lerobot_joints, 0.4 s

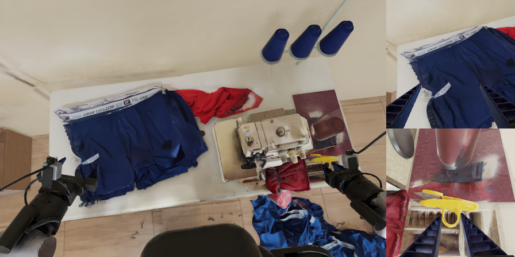R joints 37 -80 7 -90 18 -12 0, 234 -559 15, 64 3 -77, 5 -100 0, 35. L joints 24 37 26 -143 55 60 96, 343 310 191, 78 -23 -59, -30 -95 -2, 103. Camera 189 -27 978, 26 -4 -96, -14 -99 0
{"right_j1.pos": 36.8, "right_j2.pos": -79.6, "right_j3.pos": 7.0, "right_j4.pos": -90.3, "right_j5.pos": 18.1, "right_j6.pos": -11.8, "right_j7.pos": 0.0, "right_grip.pos": 33, "left_j1.pos": 24.2, "left_j2.pos": 37.4, "left_j3.pos": 25.5, "left_j4.pos": -143.2, "left_j5.pos": 55.1, "left_j6.pos": 59.6, "left_j7.pos": 96.3, "left_grip.pos": 100}

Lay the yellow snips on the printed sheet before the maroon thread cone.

{"right_j1.pos": 39.5, "right_j2.pos": -81.3, "right_j3.pos": 4.6, "right_j4.pos": -91.9, "right_j5.pos": 17.2, "right_j6.pos": -11.8, "right_j7.pos": 0.7, "right_grip.pos": 14, "left_j1.pos": 24.2, "left_j2.pos": 37.4, "left_j3.pos": 25.5, "left_j4.pos": -143.2, "left_j5.pos": 55.1, "left_j6.pos": 59.6, "left_j7.pos": 96.3, "left_grip.pos": 100}
